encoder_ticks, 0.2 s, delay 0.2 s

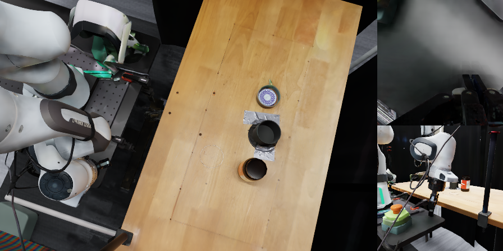R joints -52 11 5 -167 1 167 -2, 174 -197 2, -14 15 -98, 74 67 -1, 6. Camera 492 -150 949, -8 20 -98, 93 37 0
1452,2178,2104,144,2064,3952,2022,6

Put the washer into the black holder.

1452,2166,2108,142,2069,3937,2027,0
